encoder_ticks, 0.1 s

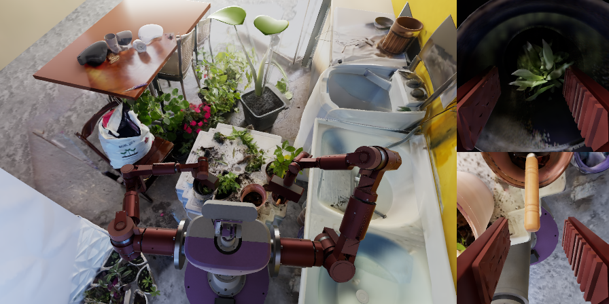R joints 44 81 -57 -110 141 43 76, 317 -257 182, -8 2 -100, -42 -91 1, 36. L joints 18 70 -4 -103 -73 91 -53, 414 156 69, 0 0 -100, -49 -87 0, 45. Camera -193 -12 1383, 55 4 -84, 8 -100 1
2549,2969,1396,799,3652,2542,2915,36,2252,2844,2006,876,1212,3089,1445,45

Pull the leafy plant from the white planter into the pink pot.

2561,2957,1400,797,3659,2554,2908,36,2248,2841,1999,870,1207,3092,1444,45
